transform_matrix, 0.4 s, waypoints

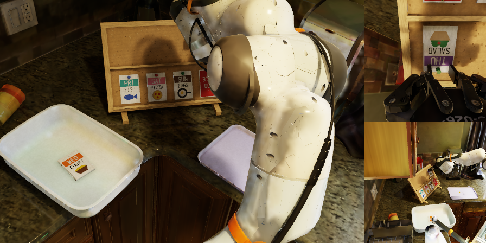R 820 26 223, 80 14 -58, -18 98 0, 36. Camera -255 192 837, 73 -8 -68, -4 -100 8
matrix: -0.570 -0.180 0.802 0.820 -0.107 0.984 0.145 0.026 -0.815 -0.004 -0.580 0.223; gripper: 0.036

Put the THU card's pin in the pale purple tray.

matrix: -0.568 -0.181 0.803 0.820 -0.107 0.983 0.146 0.027 -0.816 -0.003 -0.578 0.225
